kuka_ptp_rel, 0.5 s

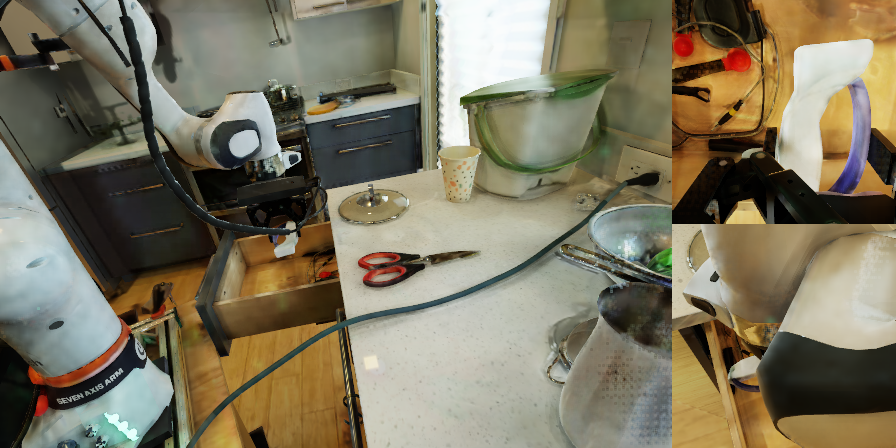R joints 18 -1 10 -150 0 151 -42, 385 203 -36, 1 0 -100, -93 37 -1, 63. Camera 229 -506 373, 34 80 -49, 87 -46 -16

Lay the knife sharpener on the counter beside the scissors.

PTP_REL {A1 0.02, A2 -7.35, A3 -1.50, A4 2.06, A5 0.43, A6 -9.74, A7 -1.41}
GRIP(22.9)
